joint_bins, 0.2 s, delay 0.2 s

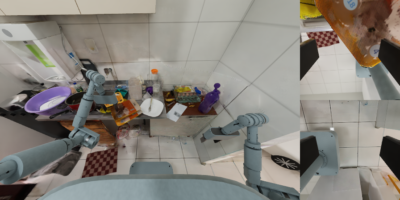R joints 119 -66 -82 -120 30 135 8, 326 -416 36, 5 1 -100, -2 -100 -1, 88. L joints -138 -90 115 -103 -22 135 -34, 533 315 141, -1 0 -100, -5 -100 0, 88. Base. Camera 122 1 680, 69 0 -73, 0 -100 -1

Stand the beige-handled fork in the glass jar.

128 128 128 128 128 128 128 254 126 128 130 129 127 127 127 254 128 128 127
